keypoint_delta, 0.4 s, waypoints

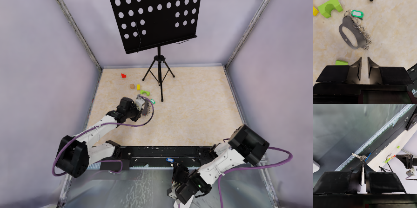R 77 828 45, -50 82 28, -75 -57 34, 4. L -150 793 355, 44 76 48, 75 -1 -66, 17. Camera 860, -3 87 48, 100 4 0

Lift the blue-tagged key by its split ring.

R498493498491495498498500495 L499502499498497504505497498
